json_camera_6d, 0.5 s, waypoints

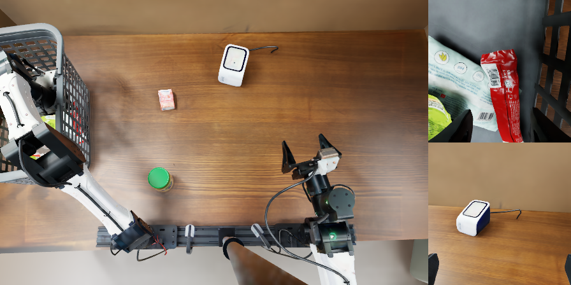R 246 1 734, -19 -92 33, 98 -18 8, 104. L -481 -108 861, 4 17 99, 98 -20 -1, 44. Camera 893, 0 -30 -95
{"right": {"position": [0.246, 0.001, 0.734], "rotation": [0.016, -0.343, -0.939, 0.981, -0.178, 0.081], "gripper": 0.104}, "left": {"position": [-0.481, -0.108, 0.861], "rotation": [-0.193, -0.966, 0.170, 0.980, -0.197, -0.009], "gripper": 0.044}}

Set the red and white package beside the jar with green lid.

{"right": {"position": [0.246, 0.001, 0.734], "rotation": [0.016, -0.341, -0.940, 0.981, -0.178, 0.081], "gripper": 0.104}, "left": {"position": [-0.476, -0.101, 0.905], "rotation": [-0.168, -0.973, 0.160, 0.985, -0.174, -0.022], "gripper": 0.044}}
